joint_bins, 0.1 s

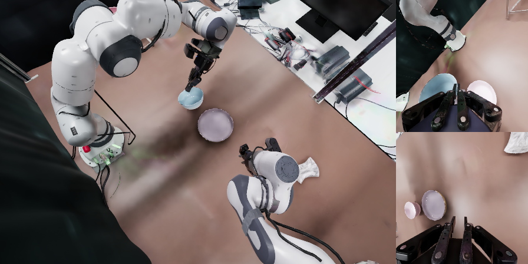R joints 50 22 2 -114 12 152 56, 405 21 148, 7 30 -95, -25 -92 -31, 26. L joints -14 30 8 -97 -14 78 -140, 433 423 171, -75 -11 -65, 40 71 -58, 6. Camera 139 4 1053, 21 24 -95, 76 -64 0

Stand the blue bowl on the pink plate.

128 128 128 128 128 128 128 76 124 134 127 135 130 127 120 0
